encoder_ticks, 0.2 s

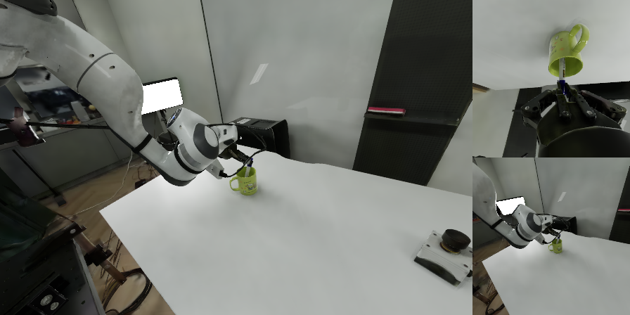R joints 49 74 -37 -104 2 199 57, 703 128 140, 65 -17 -74, 24 97 -2, 15. Camera 238 -251 508, 63 60 -49, 62 -77 -14
2607,2887,1628,864,2073,4311,2694,15

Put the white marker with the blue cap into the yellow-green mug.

2610,2939,1619,907,2098,4324,2705,0
